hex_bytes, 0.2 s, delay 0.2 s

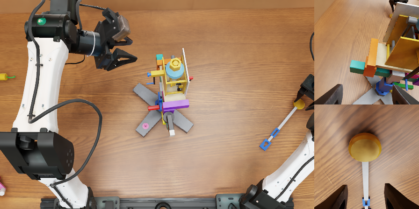R 499 855 311, -17 97 -19, 72 -1 -69, 41. L -70 614 372, 82 55 16, 25 -10 -96, 54. Camera 913, 0 94 34, 100 0 0

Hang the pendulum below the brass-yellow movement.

7EE80487F7FE7EC7FD95780080080080080080073E
